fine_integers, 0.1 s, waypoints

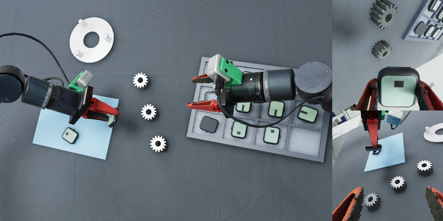R 440 -137 168, 3 96 -28, 92 -13 -36, 58. L 403 76 123, -21 -71 -67, 30 -70 65, 36. Camera 298 -215 852, 15 21 -97, 0 -98 -21
44030,-13667,16796,-16262,-10582,-8272,5774,40307,7626,12288,23201,2587,-4103,3646

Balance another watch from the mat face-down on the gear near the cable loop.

44803,-9600,18845,-13528,-10811,-10755,5870,42206,3886,14530,20112,1471,-3220,2408
